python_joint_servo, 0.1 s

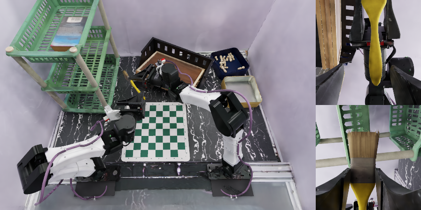R joints 39 113 77 27 -25 89, 374 134 233, 42 89 -14, -8 -12 -99, 37. L joints -58 59 27 21 -53 -101, 264 96 236, 99 -6 -10, 10 5 99, 68. Camera -183 15 948, 50 1 -86, -1 -100 -2
right.servo_j([0.685, 1.976, 1.345, 0.464, -0.439, 1.548])
right.gripper.move(0.037)
left.servo_j([-1.012, 1.024, 0.469, 0.365, -0.932, -1.764])
left.gripper.move(0.068)

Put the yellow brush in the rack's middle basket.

right.gripper.move(0.000)
left.servo_j([-0.965, 1.066, 0.498, 0.428, -0.876, -1.749])
left.gripper.move(0.060)
